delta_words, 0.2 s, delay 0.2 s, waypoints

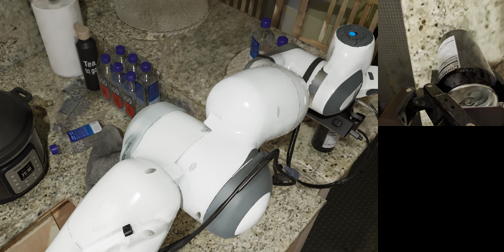R 374 782 705, 17 97 19, -72 -1 70, 67. Camera 985, 0 74 67, 100 0 0

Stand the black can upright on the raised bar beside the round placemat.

R right 3 down 3 away 1 tipright 1 close 40
